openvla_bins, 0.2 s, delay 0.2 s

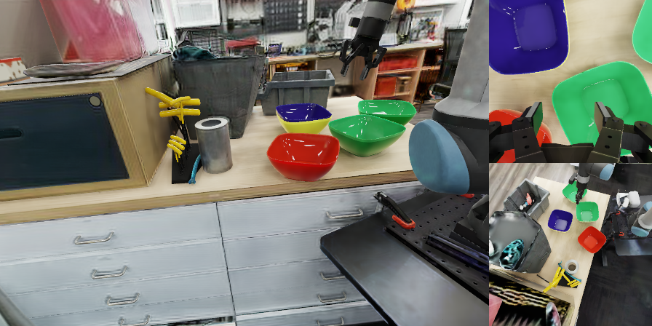R 359 -294 793, -18 86 48, 98 17 6, 54. Camera 397, -8 -87 -48

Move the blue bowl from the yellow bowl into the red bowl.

125 132 168 131 115 133 107
